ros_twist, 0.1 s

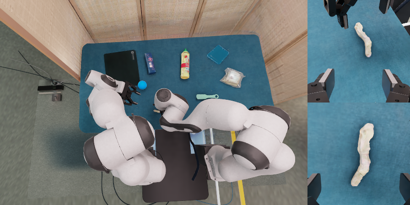R 329 117 93, 0 1 -100, -98 -20 0, 85. L 388 269 154, -21 -68 -70, -95 30 0, 53. Camera 125 168 1183, 22 -1 -98, -5 -100 0

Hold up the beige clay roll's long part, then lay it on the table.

right_twist: {linear: {x: -0.003, y: -0.051, z: -0.096}, angular: {x: 0.00, y: 0.00, z: 0.00}}
right_gripper: {position: 0.077}
left_twist: {linear: {x: 0.000, y: 0.000, z: 0.000}, angular: {x: 0.00, y: 0.00, z: 0.00}}
left_gripper: {position: 0.053}
